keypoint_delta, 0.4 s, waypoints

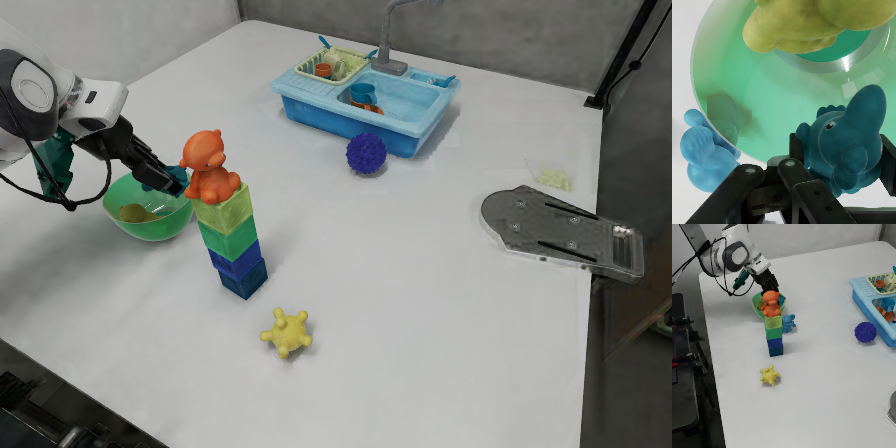R -290 466 548, 40 88 26, -56 1 83, 49. Camera 556, 1 72 69, 100 -1 0

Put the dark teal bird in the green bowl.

R496501492475501532520500467
